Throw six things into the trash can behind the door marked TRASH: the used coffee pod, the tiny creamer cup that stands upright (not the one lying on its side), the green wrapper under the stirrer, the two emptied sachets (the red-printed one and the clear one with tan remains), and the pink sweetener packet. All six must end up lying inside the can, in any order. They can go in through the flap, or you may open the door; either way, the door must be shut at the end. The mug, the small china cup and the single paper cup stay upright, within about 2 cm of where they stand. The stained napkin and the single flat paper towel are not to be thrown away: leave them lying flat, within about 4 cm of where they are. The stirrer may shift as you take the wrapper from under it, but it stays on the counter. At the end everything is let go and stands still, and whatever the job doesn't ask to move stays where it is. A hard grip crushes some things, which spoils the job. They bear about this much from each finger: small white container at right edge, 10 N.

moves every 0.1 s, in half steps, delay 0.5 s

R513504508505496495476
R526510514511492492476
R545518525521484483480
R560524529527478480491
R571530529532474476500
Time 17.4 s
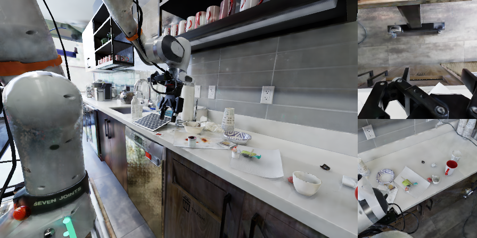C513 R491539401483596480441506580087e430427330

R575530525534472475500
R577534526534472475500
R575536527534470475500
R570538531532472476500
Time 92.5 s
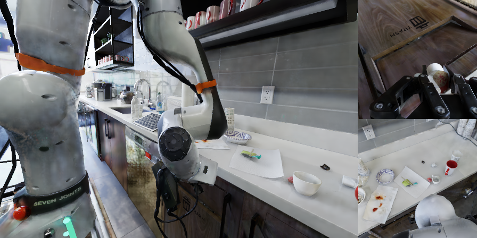C513 R520594379523570568456445571033e469438344

R522588530509518483500
R529590539511520481500
R522576530506516485500
R533566537506512487500
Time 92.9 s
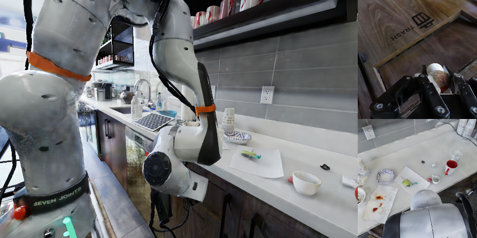C513 R520604382534564569461443572033e480447351

R546552547508510485500
R555538553509510483500
R560532561511508483500
R561530566513506482500
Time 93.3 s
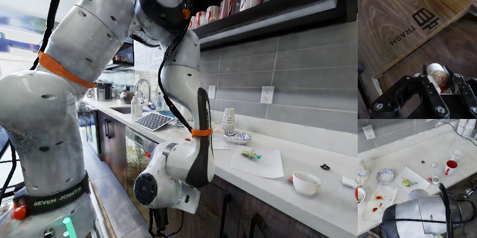C513 R522614388543557570463441571033e489458358

R551526550510506485500
R551526550513506484500e541558482
R551524548513508484500e544560476
R555520551515508482500
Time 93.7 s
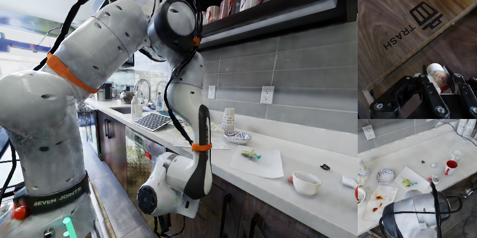C513 R527620397547551572462438569033e494467362

R551514538510508485500
R549510536510508485500
R549504536508508485500e529536470
R549498536510508485500e529532466
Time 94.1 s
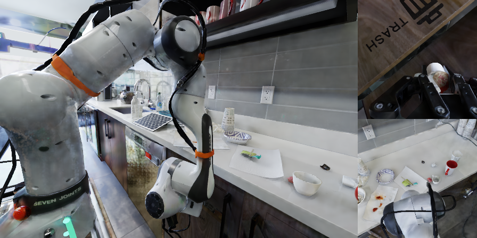C513 R532623405549543576458435564033e498474364

R548496533510508485500
R546494529508508485500
R545492527508506485500
R542490529508506487500e521522467
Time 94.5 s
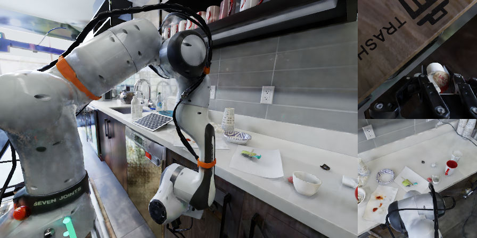C513 R535626410550538578456433561033e501481362

R542488529508506487500e522522463
R541486526508506487500
R538484520506506489521
R534484517506504489521
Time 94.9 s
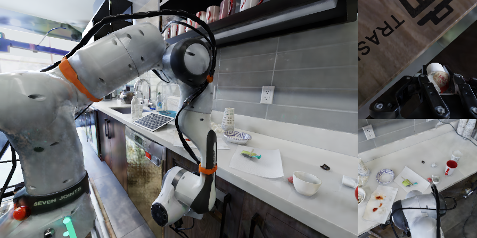C513 R537627413552534578455433559033e504484361

R530480515503504490518
R526484514503504492508
R525488508501504494500
R525488508501504494500
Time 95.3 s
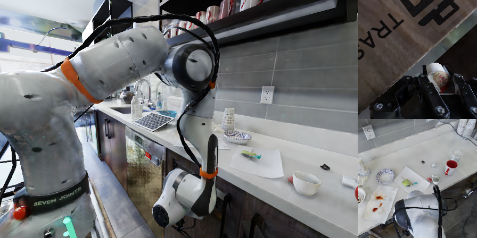C513 R539628415553532579455432558036e505487359

R525488508503504494500
R523488507503504494500
R519490505
R512492502
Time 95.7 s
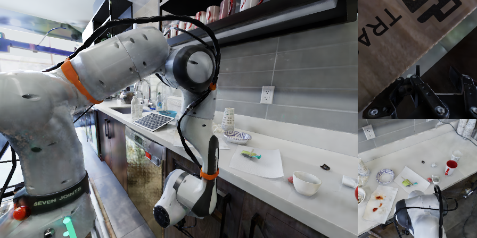C513 R540627416554530579454432557054e506488358

R506494499
R502494498
R502496498
R502496498
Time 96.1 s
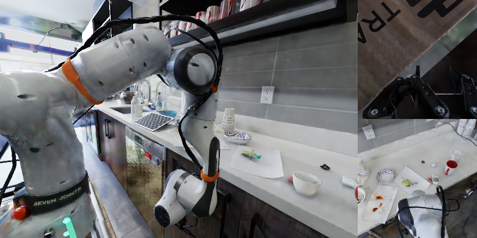C513 R542627417555528578453433557053e506488357

R502496498
R502496498
R500496498
R500496498
R500496498
R500496498
R500496498
R500496498
R500496498
R500496498
R490492482495500503500
R481488467489500506500
R462484444482500513500
R446478427477500517500
R451476438482500515500
R445472435482500515500
R440474430479500517500
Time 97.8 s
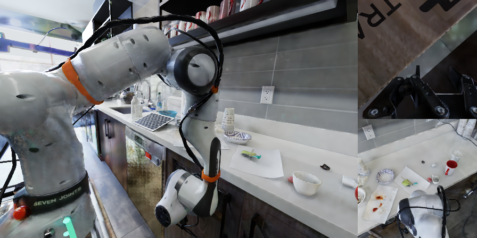C513 R543627416556528578453434558053e506487356

R446482443484500516500e477436478
R441482437483500518500e477438476
R434484427481498517500
R435492436484498516500
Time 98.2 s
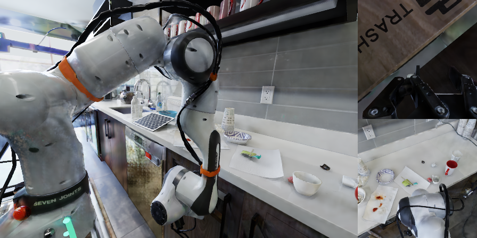C513 R538625407554538575456437564053e504480354

R427476422477492519500
R417462409471486520500
R421430407465478521500
R432396411461472520500
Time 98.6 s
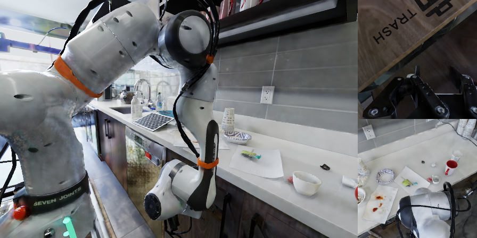C513 R534621399554546571460439569053e501471352

R450368428459466516522
R464352440458464512522
R472344455461466506519
R472348468461468502509
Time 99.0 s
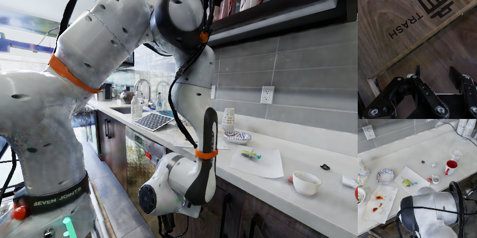C513 R529616389550555567461445574053e494460348

R470352483464474499500
R471358494465478493500
R473364506468482487500
R476366513470486481500
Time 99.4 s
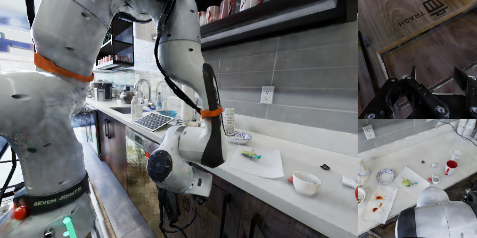C513 R530595381537568563452456576075e474441342

R487372520475490476500
R496378528476494472500
R519412525477494476500
R539448524478492483500
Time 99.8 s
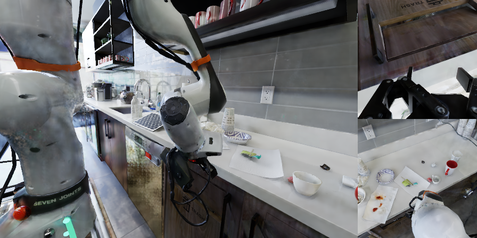C513 R532571382535574557442469575076e449430336

R561476523477490489500
R582508520479490495500
R594532520478492499500
R602550519478492501500
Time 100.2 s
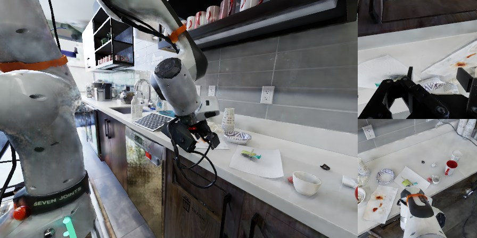C513 R533549388544573553436483575076e432427331

R584558506479496503500
R589566503479496505500
R592570504481494505500
R602570507481492505500
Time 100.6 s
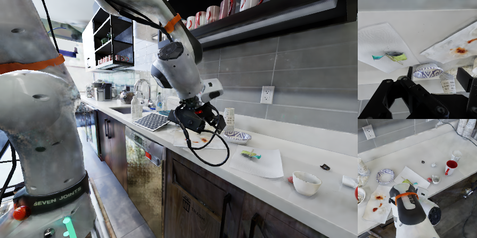C513 R541540393547571552432492573076e431427331

R582564504483494504500
R584570506485494506500
R586576509485492508500
R592576510485492508500
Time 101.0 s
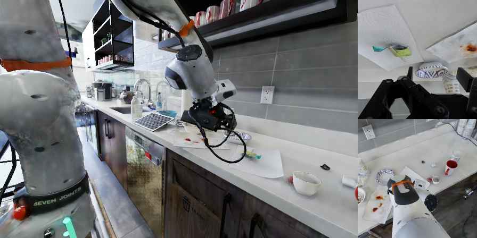C513 R552543395545574550429495571076e442428336

R578572508487492506500
R570572506489494506500
R560570505489494506500
R554564506489492506500
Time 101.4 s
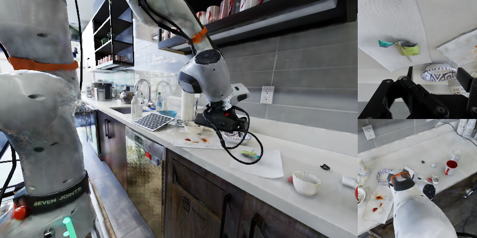C513 R563547397544576548428498569076e452431340

R548560505489492506500
R542558504491494507500
R534556503491494505500
R528554502491496505500
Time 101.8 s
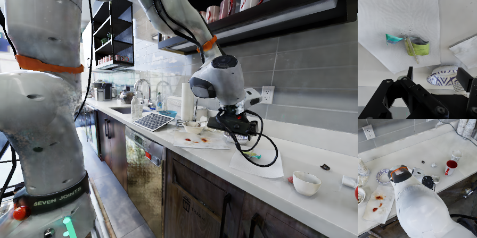C513 R573551398542578547426499567076e461434343

R526554502491494505500
R524552502491494505500
R524552502491494505500
R518550501493496505500
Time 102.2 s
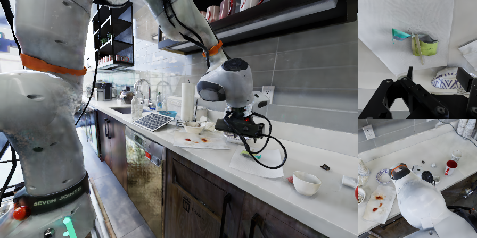C513 R578554399540579546425499566076e466436345

R514548500493496505500
R508546499493496505500
R506544499493496505500
R504544499493496505500
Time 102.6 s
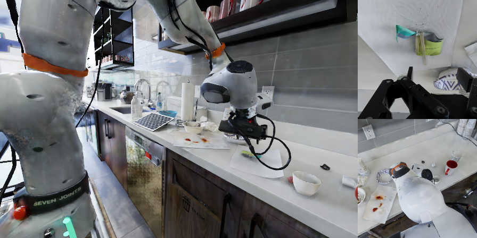C513 R581555399539580546424500565076e469438346

R505544497491496505500
R504540499493498503500
R504530501
R504516503
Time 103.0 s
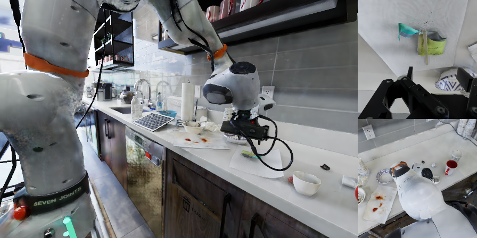C513 R583556399539580546424499565076e470439346

hold
R502492500
R500490498
R499492496
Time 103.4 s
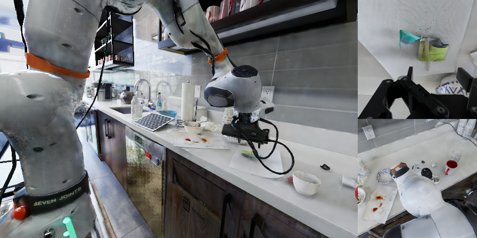C513 R583561399536582545423499564076e472440347

R495494495
R495494495
R492496497
R492496497
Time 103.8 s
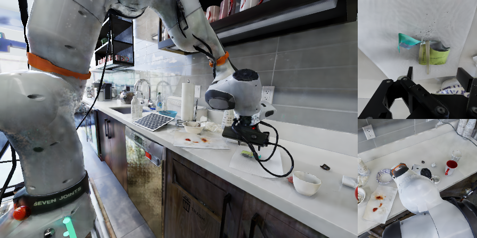C513 R584562400536582544423499564076e474441348

R492498497
R492498497
R492500497
R494500499
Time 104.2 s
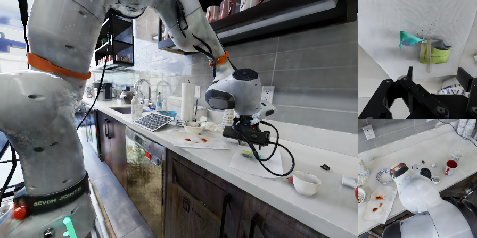C513 R584561399537582544424500564076e474441348

R496500499
hold
hold
hold
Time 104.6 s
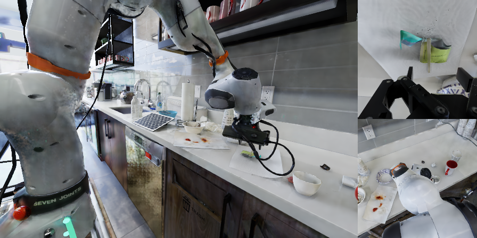C513 R584561399537582544424500564076e473441348

hold
R505522507
R508544513
R511562518
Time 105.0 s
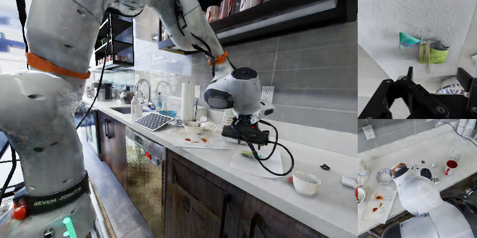C513 R583561399537582544423500564076e473441348

R519574523
R525566524
R531552521
R532532517
R530518513
R527510512
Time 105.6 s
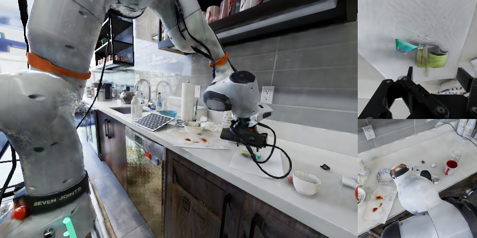C513 R581566400536582544423500564076e475442349

R525506510
R523508509
R521508509
R519510507
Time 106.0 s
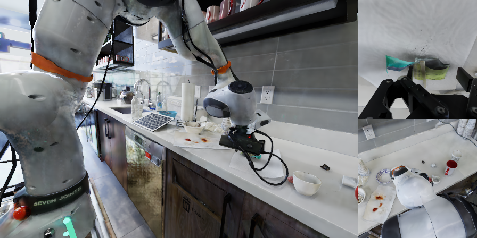C513 R582572401536583543423500564076e478445351

R514510504
R510506501500502500474
R504502499500502500474
R498502498500500500478
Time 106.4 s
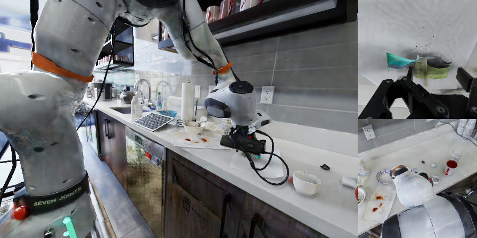C513 R583571402537582544423500564076e479446351

R495506495500500502488
R493508495498500502492
R493508495498500502492
R493508495498500502492
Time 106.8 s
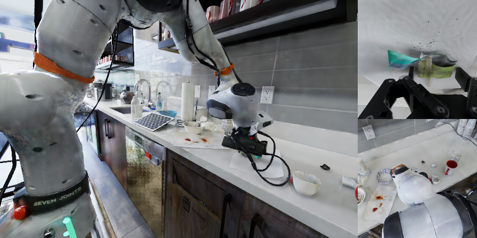C513 R586572403537582544424500564062e481447351

R493508495
R493508495
R493508495
R493508495
R491502493491500509490
R489498490484500514490
R480492483474500522490
R471486477472502526490
R461482466471502530490
R450480456471504532490
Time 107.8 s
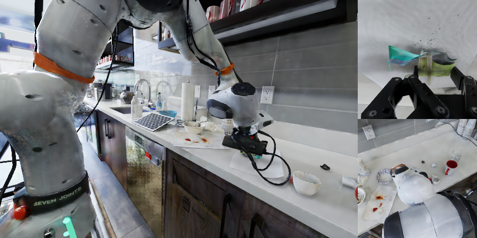C513 R586571403537582544424500564058e480447352

R439476446476504529490
R434472442480504525490
R432460441487504518490
R431448445494504513490
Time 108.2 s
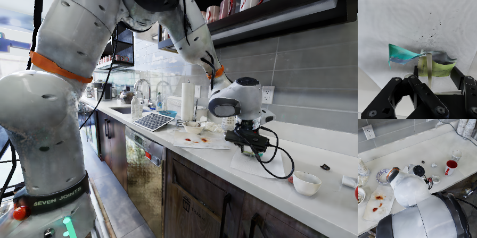C513 R586571401529590532423503563058e478446355

R439424459501504506490
R447404474508504501490
R457412490510502499490
R464428499510502501490
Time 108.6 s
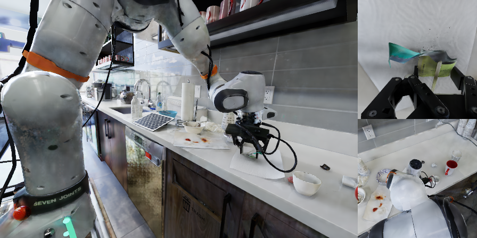C513 R581570394520596520423502563058e473444356

R469450503506502503490
R475466504
R479474505
R483474506
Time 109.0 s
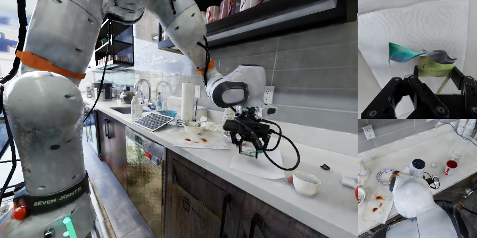C513 R577564388520596520423503564058e469440352

R485474504
R490476502
R494484501
R496494499
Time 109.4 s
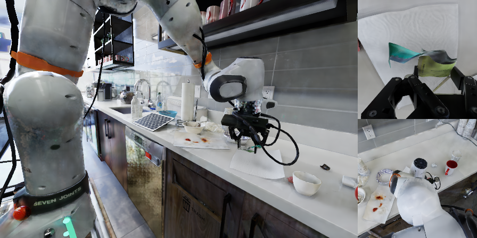C513 R574561387520596521423502564058e465437349

hold
R502506500
R504506501
R506506501
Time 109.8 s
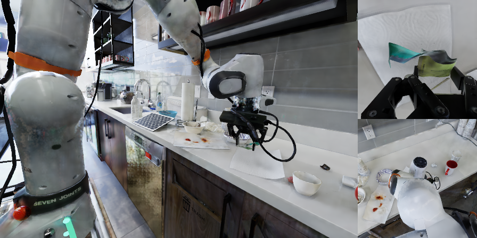C513 R573557388519596522424500565058e464436348

R506504501
R506504501
R506504501
R506504501
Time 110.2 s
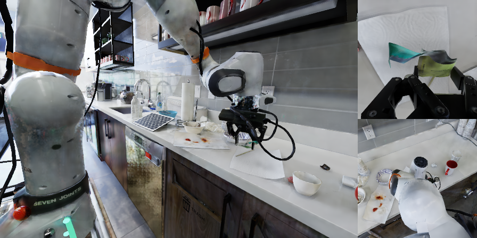C513 R572557388519596522424500565058e463435347

R506504501
R508502501
R508500501
R508498501
R508498501
R506498501
R504500501
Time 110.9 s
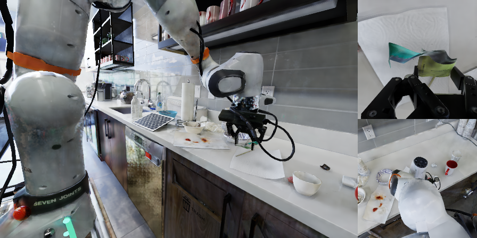C513 R572558388518596522424500565058e463435347

hold
hold
hold
hold
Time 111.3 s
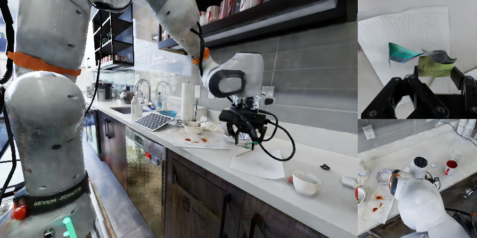C513 R572558388519596522424500565058e463436348

hold
R475498488508502499490
R449498474514502498490
R423500462521504497490
R398498452525502498490
R384492448527502496490
R403486461521500495490
R402486463521500495490
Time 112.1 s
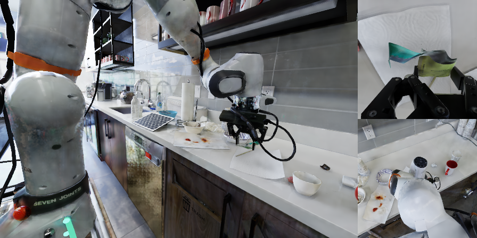C513 R572558387520595523425500566058e462435347

R400490467523500495490
R392496464525500496490
R408496466521500495490
R406502466521500495490
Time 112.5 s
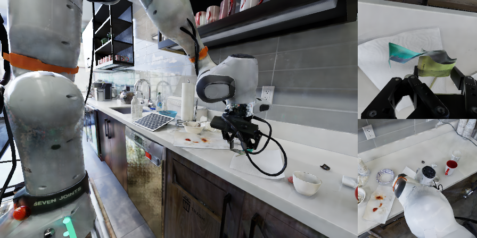C513 R562560381521593531427494568058e458432341

R404506467523500495490
R398514467525500496490
R415510471521500497490
R421524484520498499490
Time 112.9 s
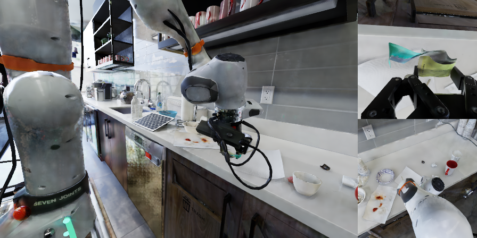C513 R551561376523589539428488569058e451430335

R426538497522498501490
R424556505524498504490
R441548505518498503490
R454560509516498500490
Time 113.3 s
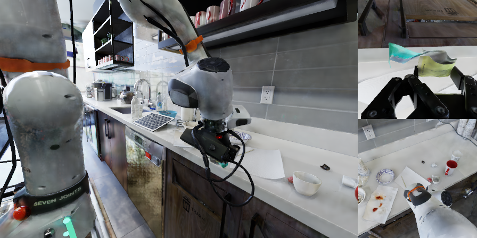C513 R540565371524586546430483569058e447428330

R463570517514498498490
R466586521514498498490
R474576514510498498490
R482582515507500495490
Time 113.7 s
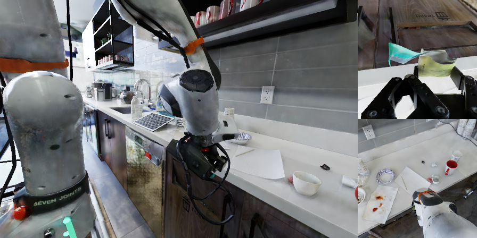C513 R530571370523581553431475568058e447429330

R491584519507502491490
R494590523508502487490
R497576520506500489490
R499584522506500489490
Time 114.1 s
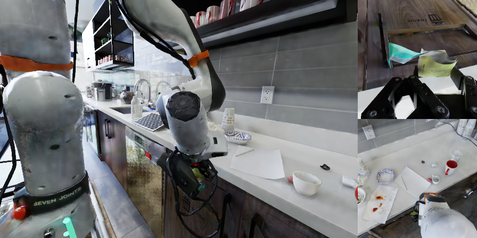C513 R525581372522578559432469566058e454431336

R504586527506502485490
R505594533507504483490
R502580525504504484490
R509582532504504484490
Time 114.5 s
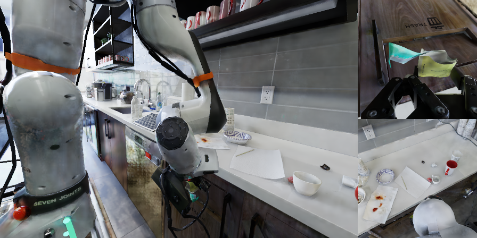C513 R522592374526574561432469567058e464436345

R520578539509504483490
R527580551511504479490e555596581
R523566538509504483490e538582570
R532556545508502485490
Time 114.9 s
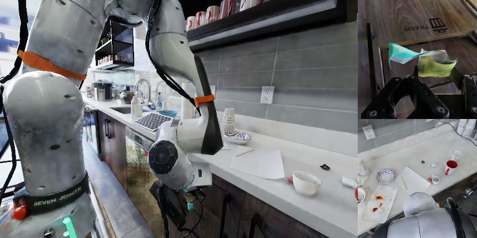C513 R522603378531571564432470567058e474444356

R540544559510500485490
R549530568511500483490
R556524575515502482490e511558546
R557522577517502482490e511562546
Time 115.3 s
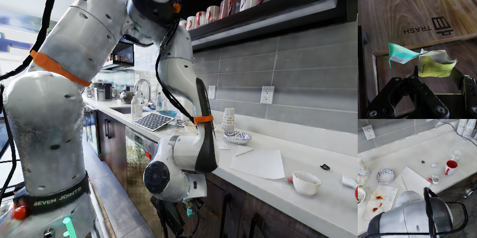C513 R524613384537565566432471567058e481455365

R545520563515502484490
R545522567516502486490
R552520572520502485490
R551512566518502485490
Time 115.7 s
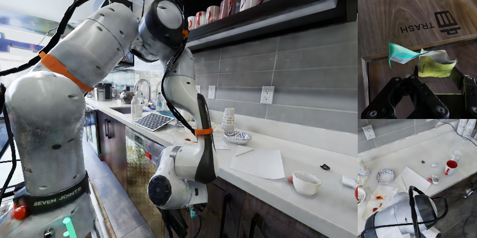C513 R529618393540559570430470565058e485464372

R558512571521504483490
R562508572523504483490
R564504572523504483490
R556496557518506485490
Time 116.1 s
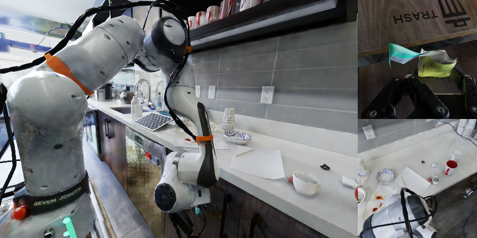C513 R534622401542552574428470563058e487472377

R557492551518506485490
R556488547518506487490
R554486544518506487490
R553486540516508486490
